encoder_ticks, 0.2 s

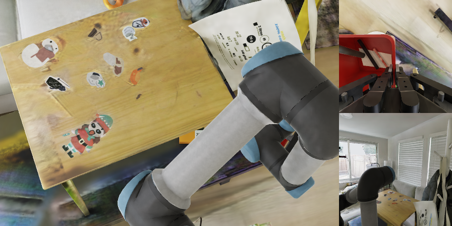R joints -247 -34 120 -179 -82 71, 348 -383 308, 15 1 -99, -66 75 -9, 3. Camera -111 68 1744, 40 -10 -91, -25 -97 0
-761,1661,3419,11,1116,2861,3

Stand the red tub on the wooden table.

-781,1519,3474,85,1105,2905,0
